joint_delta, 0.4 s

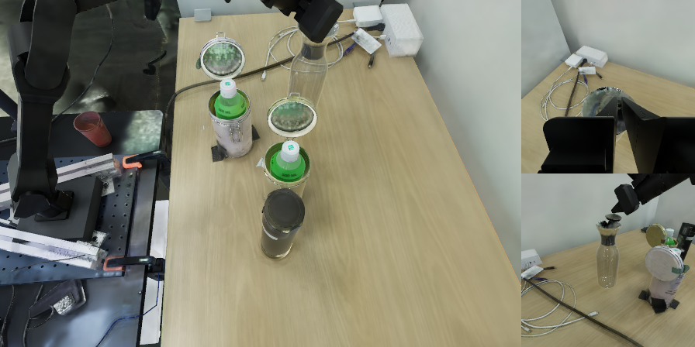R joints 23 126 129 -37 -1 -2, 561 248 299, 74 35 -57, 43 -90 1, 3. Camera 417 -244 616, 4 46 -89, 100 -7 1

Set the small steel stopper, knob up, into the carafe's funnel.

R514525526508510514497
